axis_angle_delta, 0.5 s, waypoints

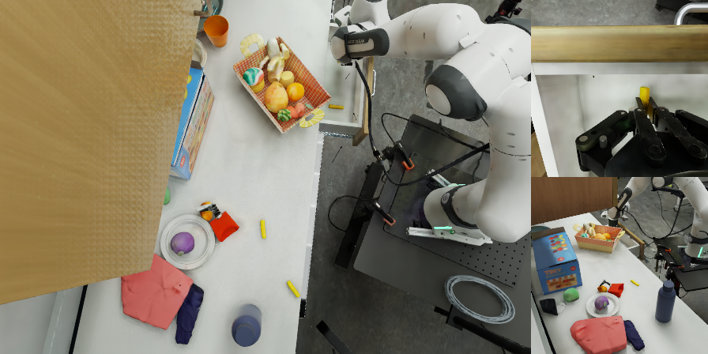R 498 -390 -117, -2 -1 -100, -29 96 0, 12. Camera 496 343 995, 8 -18 -98, -91 -41 0

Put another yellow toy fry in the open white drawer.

position: 1.2 -0.3 -2.4; rotation: 0.46 -0.88 -0.13 1.2; gripper: 0.0
